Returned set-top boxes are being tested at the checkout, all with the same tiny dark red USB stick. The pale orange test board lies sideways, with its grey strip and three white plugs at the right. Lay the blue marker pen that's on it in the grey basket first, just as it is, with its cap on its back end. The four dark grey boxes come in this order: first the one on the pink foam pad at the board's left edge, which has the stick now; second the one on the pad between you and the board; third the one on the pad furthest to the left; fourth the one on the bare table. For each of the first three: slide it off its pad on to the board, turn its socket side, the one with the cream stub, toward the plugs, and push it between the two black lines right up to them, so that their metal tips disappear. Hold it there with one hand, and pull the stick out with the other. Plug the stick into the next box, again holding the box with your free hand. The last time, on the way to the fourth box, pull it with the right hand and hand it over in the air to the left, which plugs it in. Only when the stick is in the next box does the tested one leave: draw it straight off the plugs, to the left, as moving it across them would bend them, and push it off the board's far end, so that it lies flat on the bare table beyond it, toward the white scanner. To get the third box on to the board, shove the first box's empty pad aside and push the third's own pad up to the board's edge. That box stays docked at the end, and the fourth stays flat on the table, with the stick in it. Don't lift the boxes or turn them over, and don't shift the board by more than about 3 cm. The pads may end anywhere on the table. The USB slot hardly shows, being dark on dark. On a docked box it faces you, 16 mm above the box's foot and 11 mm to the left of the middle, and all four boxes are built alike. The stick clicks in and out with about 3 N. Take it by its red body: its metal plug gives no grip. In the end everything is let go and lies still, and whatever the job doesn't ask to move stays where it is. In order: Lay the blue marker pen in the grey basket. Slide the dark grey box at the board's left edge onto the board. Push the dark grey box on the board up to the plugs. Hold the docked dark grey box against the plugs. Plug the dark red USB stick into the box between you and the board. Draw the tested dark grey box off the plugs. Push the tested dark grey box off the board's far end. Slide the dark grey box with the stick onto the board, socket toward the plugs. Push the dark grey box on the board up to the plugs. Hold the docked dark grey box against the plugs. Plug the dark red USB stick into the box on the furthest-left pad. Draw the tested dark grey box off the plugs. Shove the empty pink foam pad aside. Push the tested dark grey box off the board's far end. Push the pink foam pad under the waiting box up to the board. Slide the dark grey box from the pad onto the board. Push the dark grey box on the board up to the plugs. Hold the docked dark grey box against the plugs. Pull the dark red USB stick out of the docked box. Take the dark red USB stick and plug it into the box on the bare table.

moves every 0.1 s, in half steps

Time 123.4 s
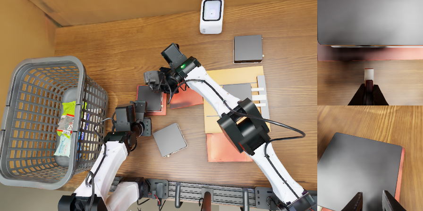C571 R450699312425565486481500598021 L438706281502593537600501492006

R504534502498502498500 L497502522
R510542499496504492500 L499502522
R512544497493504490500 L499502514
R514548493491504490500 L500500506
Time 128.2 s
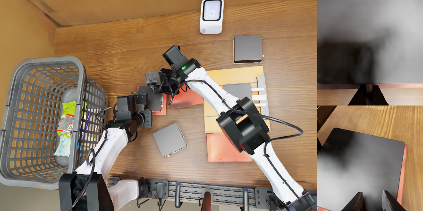C571 R450702312425564485482501598021 L439707289503593535600500492011

R508524498498502492500 L501496510504500502531
R508524498498502492500 L500498506502500500519
R508524498498502492500 L506500500
R508524498498502492500 L506500500
R508524498498502492500 L506500500
R508524498498502492500 L499502476
R508524498498502492500 L493504450496500496500
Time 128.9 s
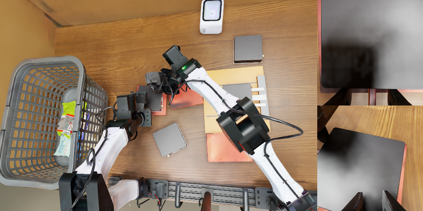C571 R450702312425564485482501598021 L438707289502593537600501493035

R508524498498502492500 L495502442
R508524498498502492500 L493508436492500498500
R498490506500502494500 L491520440488500501500
R491458515504504496500 L489524450488500503500
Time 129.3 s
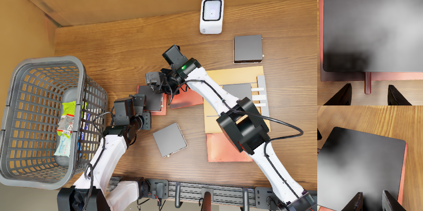C571 R451702312426566485482502598021 L439704287504591540600499492035

R505432522514504503500 L489488473494498504500
R522410529527504513500 L487452491500496504500
R567412517524504505504 L496428498502492504500
R602414507522504495500 L506420504502486504500
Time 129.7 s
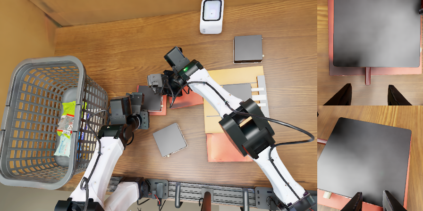C571 R457702309431571488485502599023 L439696287504591540600498493035

R635420509520504491517 L536458492486482503500
R645420510522504493515 L562492491476480503500
R643406511524502495522 L594512497468474502510
R641400511528500495515 L612518498464468504510
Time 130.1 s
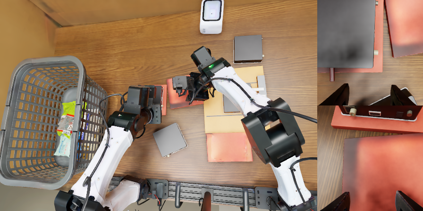C571 R485703305443582489492508599049 L455691288505595529600496495042

R641400511530498494522 L616510502466466504510
R643406513530498492515 L612504500468464504505
R647414512528498491522 L586508496472468505500
R649420512527496489515 L568512492474472507500
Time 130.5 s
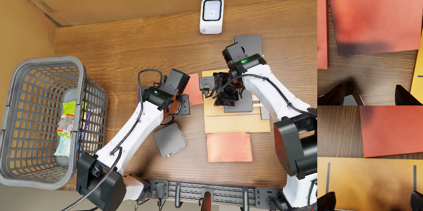C571 R512700301455589491497509600078 L477691291503599514600496505049

R649426512527496487521 L535534486478480509500
R649428512529496486515 L515552485484486509500
R635436513527498489511 L497562486490492509500
R623442512525498489505 L492560492494494506500
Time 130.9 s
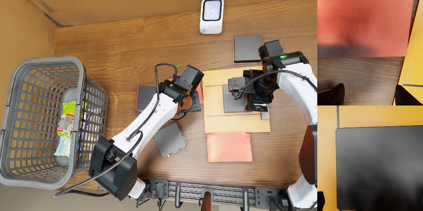C571 R538698298467594492502509600099 L484696293503599511599495511049

R583468518524496495500 L481548481492496508500
R549492521522494501500 L472540469489498513500
R519502527522494505500 L470530468489498513500
R502504532520494509500 L472528471489498513500
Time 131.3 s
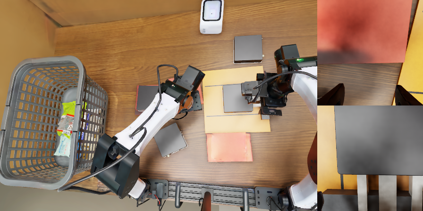C571 R548703296472596493502509600100 L485698293504599512599495512049

R494490530518496509500 L472528471489498511500
R494480530517496511500 L472528471489498511500
R492472532517498511500 L477522475491498511500
R492472532517498511500 L483512485494498506500
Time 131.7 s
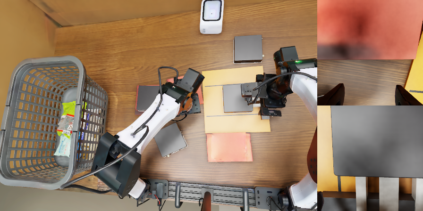C571 R548704295472596492502508600100 L483701291501600508599498512049

R492472532517498511500 L488506493
R492472532517498511500 L490502497
R491472528515498511500 L492500500
R493472524513498509500 L496498502
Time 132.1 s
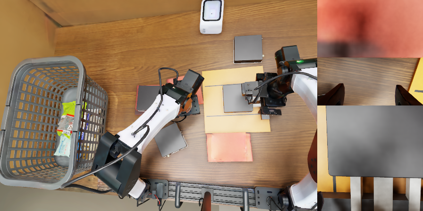C571 R548704297470595495501506600100 L482702290500600507599499513049

R493474520510500505500
R495476520510500503500
R497478518510500501500
R499482512508500500500
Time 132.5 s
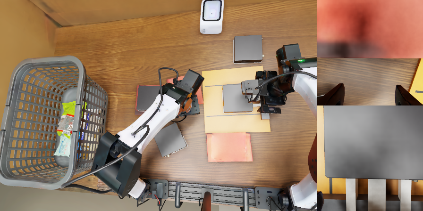C571 R547702299468595498501503600100 L482702290500600507599500513049

R500488508
R500494504
hold
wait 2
R500516498 L494516496498500500500
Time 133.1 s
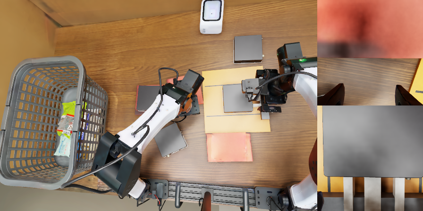C571 R547701300467595500501500600100 L482702289499600507599500513049

R496530498498498500500 L488534495
R498536494496500500500 L490546497
R497544486494500500500 L494548502
R497544480490500501500 L498544504
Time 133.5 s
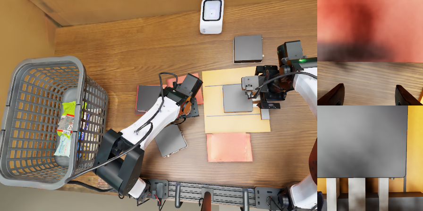C571 R547701304467594506500494600100 L481708288499600507599500513049

R498544470486500499500 L498538504500502502500
R498540470484500499500 L498526506
R498540468484500499500 L498516506
R498540470484500499500 L498512506
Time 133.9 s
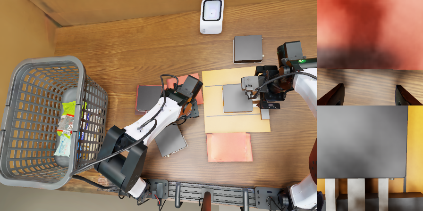C571 R547702303467594506500494600100 L481710288499600507599500513049

R498540470484500499500 L500510506
R499534474486500499500 L500510506
R497522482492500500500 L500510506
R498508492 L500506504
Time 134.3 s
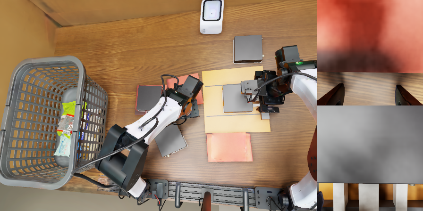C571 R547706300467595500501500600100 L481711289499600507599500513049

R498504496 L500502504
hold
hold
hold
